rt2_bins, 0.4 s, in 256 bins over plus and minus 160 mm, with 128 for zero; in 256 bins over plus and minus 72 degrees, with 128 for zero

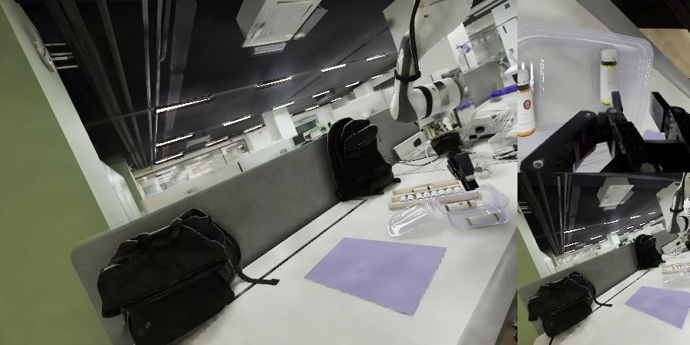R 325 -198 111, -27 37 -89, -51 73 46, 28. Camera 53 587 430, 88 -47 -6, -45 -80 -39

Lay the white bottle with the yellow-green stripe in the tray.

0 128 128 128 127 128 128 167
